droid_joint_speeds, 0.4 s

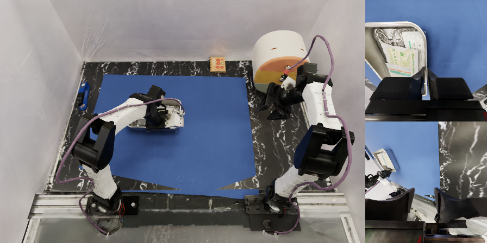R joints -14 94 82 -65 -30 7, 319 -294 161, 31 43 -85, -21 -84 -50, 60. L joints -26 103 69 -44 11 66, 320 146 39, 11 -26 -96, -99 5 -12, 5. Camera -174 15 944, 50 2 -86, 0 -100 -2

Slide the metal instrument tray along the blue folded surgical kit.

[0.00, 0.00, 0.00, 0.00, 0.00, 0.00, 0.35, -0.05, 0.02, 0.05, -0.03, -0.01, -0.07, 1.00]
